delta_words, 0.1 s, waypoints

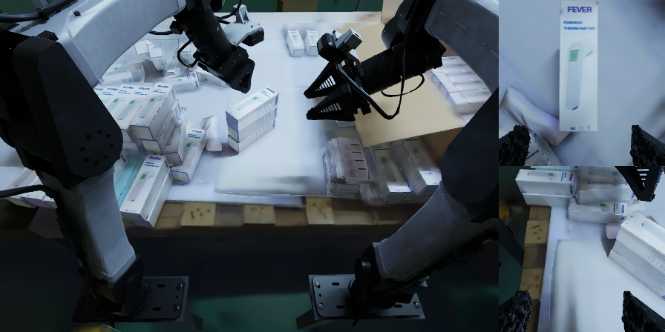R 118 302 372, -81 58 5, 7 1 100, 61. L -32 327 479, 32 90 30, 69 0 -72, 68. Camera 546, 0 80 60, 100 0 0

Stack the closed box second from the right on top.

done
